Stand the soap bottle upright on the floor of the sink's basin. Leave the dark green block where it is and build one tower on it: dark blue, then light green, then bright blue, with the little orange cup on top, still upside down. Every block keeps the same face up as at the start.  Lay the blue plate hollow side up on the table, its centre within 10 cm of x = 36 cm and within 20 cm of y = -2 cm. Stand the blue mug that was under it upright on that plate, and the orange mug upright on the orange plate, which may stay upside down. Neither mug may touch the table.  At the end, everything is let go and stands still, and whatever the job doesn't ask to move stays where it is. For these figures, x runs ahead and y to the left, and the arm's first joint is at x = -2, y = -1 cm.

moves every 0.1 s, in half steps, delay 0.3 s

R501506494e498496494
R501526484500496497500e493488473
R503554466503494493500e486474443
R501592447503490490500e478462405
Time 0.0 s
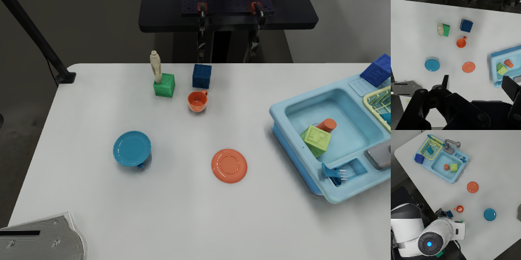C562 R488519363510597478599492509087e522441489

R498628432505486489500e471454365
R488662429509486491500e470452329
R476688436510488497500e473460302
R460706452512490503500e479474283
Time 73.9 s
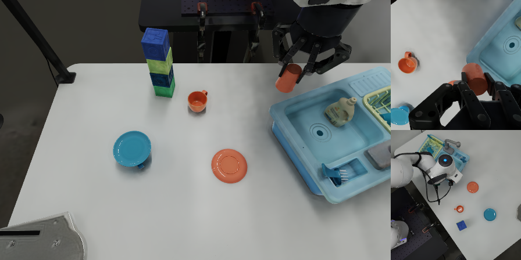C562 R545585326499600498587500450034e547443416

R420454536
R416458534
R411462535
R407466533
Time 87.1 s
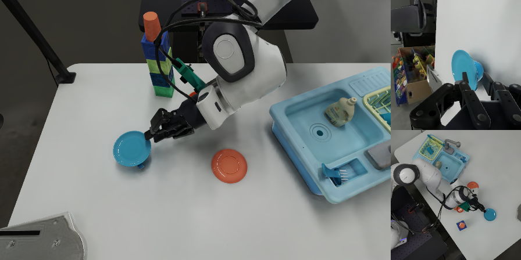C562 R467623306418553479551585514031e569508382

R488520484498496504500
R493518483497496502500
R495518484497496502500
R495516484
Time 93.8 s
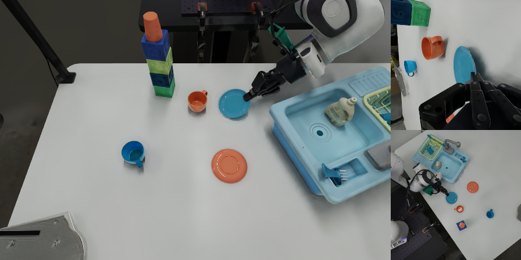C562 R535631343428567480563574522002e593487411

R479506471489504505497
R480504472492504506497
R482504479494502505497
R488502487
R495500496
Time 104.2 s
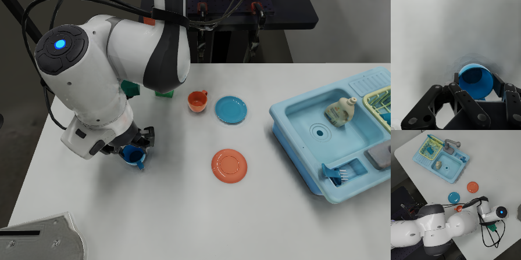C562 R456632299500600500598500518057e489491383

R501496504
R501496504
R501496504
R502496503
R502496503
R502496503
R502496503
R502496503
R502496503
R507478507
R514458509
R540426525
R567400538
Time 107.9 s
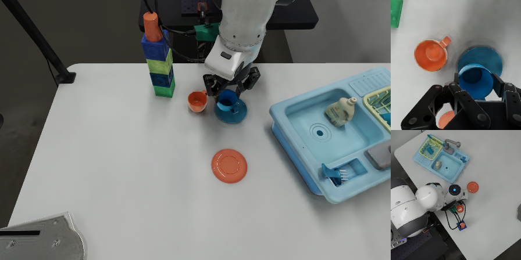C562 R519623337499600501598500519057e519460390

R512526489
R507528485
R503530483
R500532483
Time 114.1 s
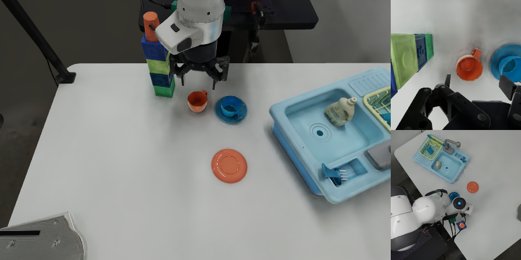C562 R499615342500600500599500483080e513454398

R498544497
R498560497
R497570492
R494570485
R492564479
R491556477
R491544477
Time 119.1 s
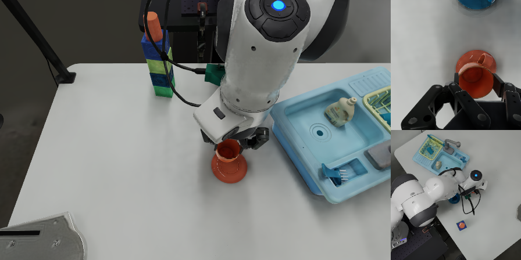C562 R517620296498600497599501484057e523473381

R519516489505502496490
R518514494506502495490
R518514497506502495490
R517516500506502495490
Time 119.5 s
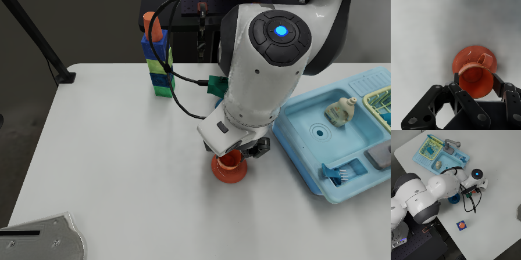C562 R518625293498600497599502485057e524478378

R517518500505502496490
R518512501505502496490
R517506500505502496490
R517502500505502496490
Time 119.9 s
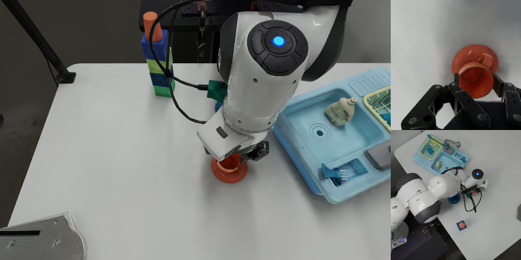C562 R518627293498600498599502484057e524480377

R517498500505502496490
R517498500505502496490
R518498501505502496490
R516500501
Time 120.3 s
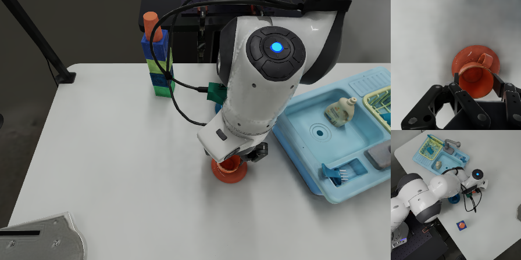C562 R518628293498600498599502484057e524481377

R510500503
hold
hold
R496500501
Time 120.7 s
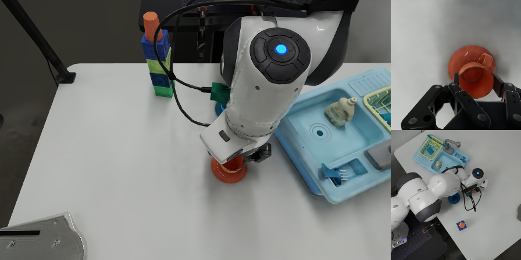C562 R520628293499600499599501483057e525481376

hold
hold
hold
hold
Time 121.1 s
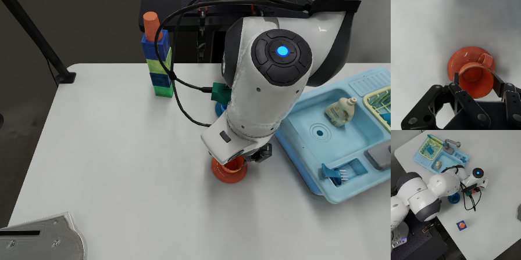C562 R520628293499600500599501483057e525482376

hold
R500500500499500498518
R500500500499500498518
R500500500499500498518
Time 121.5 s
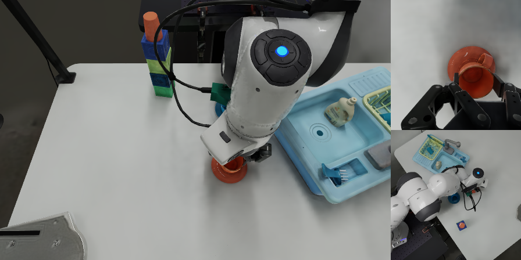C562 R520628293499600500599501484057e525482376

R502498499500500500512
R503484500
R503470500
R503436500
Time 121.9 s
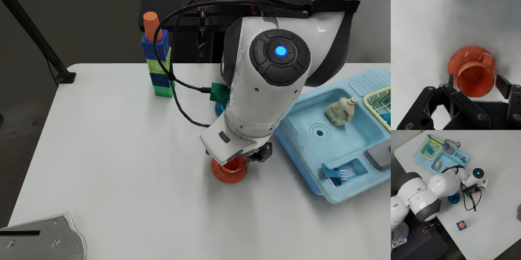C562 R520628293499600500599501484073e525482376

R504404505
R503378508502500499510
R503366515502500499510
R503386525502500499510
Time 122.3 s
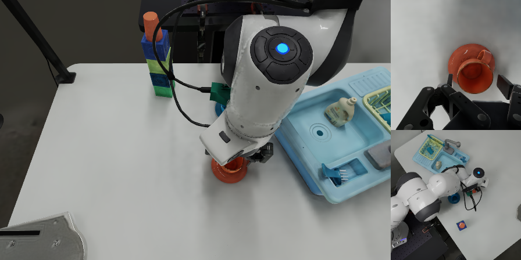C562 R520626291499600499599501484075e525480377

R502410530
R502446533
R502472533
R501488532
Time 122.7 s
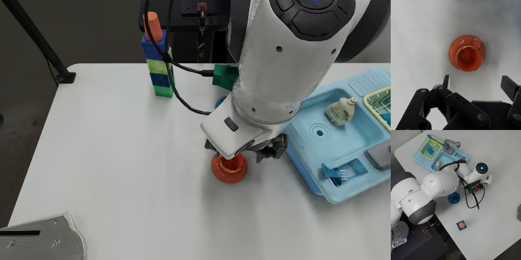C562 R520609289500600499599500484086e525472381

R500492527
R499490523
R500488520
R500486517
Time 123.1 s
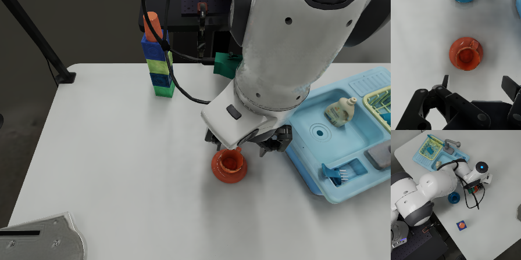C562 R520606290500600499599500484087e525468384

R501488512
R500492507
hold
hold
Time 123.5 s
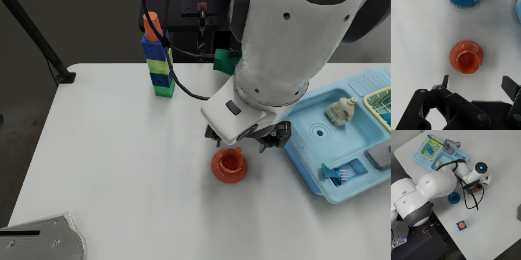C562 R520605292500600500599500484087e525467385

R499504496
R501504494
R500504493
R500504493
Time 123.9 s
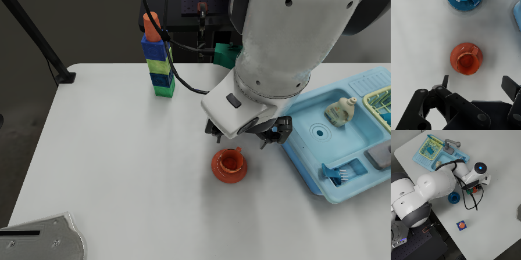C562 R520604294500600500599500484087e525465386

R500504493
R500504493
R500504493
R500504493
R499504496
R499504496
R499504496
R499504496
R498504497
R498504497
R499502496
hold
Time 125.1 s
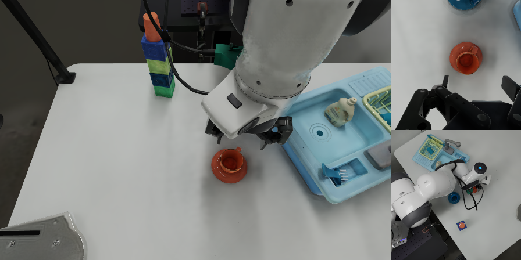C562 R520604293500600500599500484087e525465386

hold
hold
hold
hold
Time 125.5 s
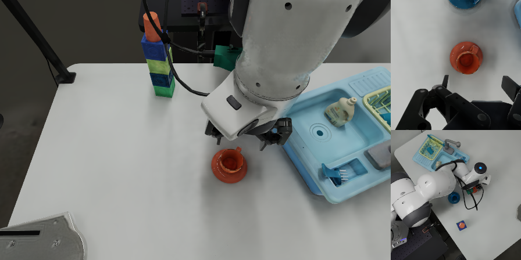C562 R520604293500600500599500484087e525466385

hold
hold
hold
hold
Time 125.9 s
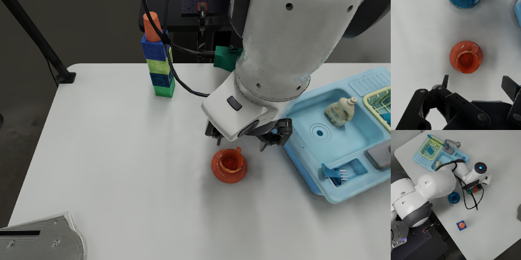C562 R520604292500600499599500484087e525466385

done
